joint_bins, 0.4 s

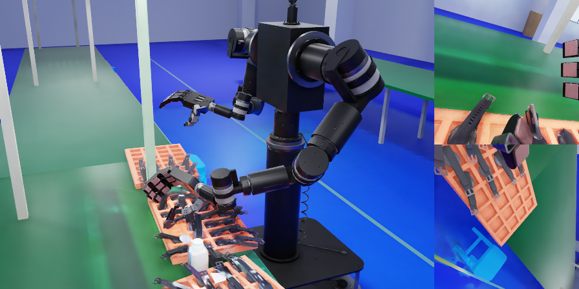R joints 95 -78 -133 -109 -90 86 63, 351 -469 269, 92 2 -38, 2 -100 0, 117, tips -37 84 167, 68 210 227, 65 238 202, 65 257 170. L joints 41 76 130 40 47 59 153, 593 178 125, -4 -52 -85, -83 50 -26, 91, tips -29 -96 156, 7 -189 193, 0 -215 170, -1 -232 139. Camera 940 1680 945, -32 -88 -34, -94 34 0

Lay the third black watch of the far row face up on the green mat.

128 128 128 128 128 128 128 255 128 128 128 128 128 128 128 128 128 128 128 128 126 133 125 135 148 118 106 189 128 129 130 128 128 128 128 128 128 128 128 128
